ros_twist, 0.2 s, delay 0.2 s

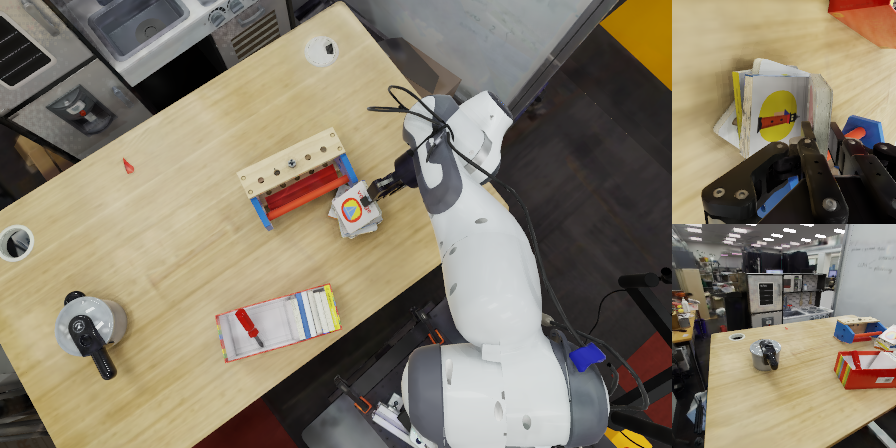R 493 -194 116, 16 69 -71, 17 69 70, 14. Camera 368 15 1044, 14 -12 -98, -66 -75 0

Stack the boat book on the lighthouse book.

twist: {linear: {x: -0.008, y: -0.029, z: -0.042}, angular: {x: 0.00, y: -0.01, z: 0.01}}
gripper: {position: 0.058}
